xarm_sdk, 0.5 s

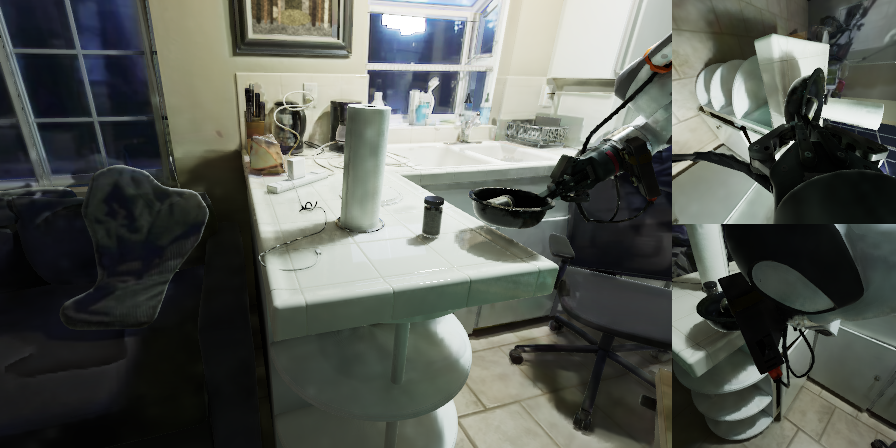R 407 -339 95, 59 58 -56, 42 36 83, 8. Camera 295 575 341, 58 -72 -38, -78 -63 1
arm.set_servo_cartesian([407.0, -339.0, 95.4, 123.9, -1.9, 133.4])
arm.set_gripper_position(74)

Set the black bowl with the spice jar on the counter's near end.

arm.set_servo_cartesian([412.3, -261.0, 94.1, 123.4, 0.1, 137.3])
arm.set_gripper_position(4)
